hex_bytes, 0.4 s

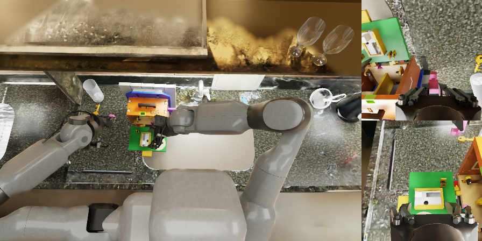R -129 1079 291, -50 87 -1, 3 3 100, 73. L -290 1026 375, 17 86 49, -98 8 20, 20. Camera 1217, 1 94 33, 100 -1 0

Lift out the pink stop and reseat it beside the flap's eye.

8E37255E77F68067F8303800800800800800800EDA
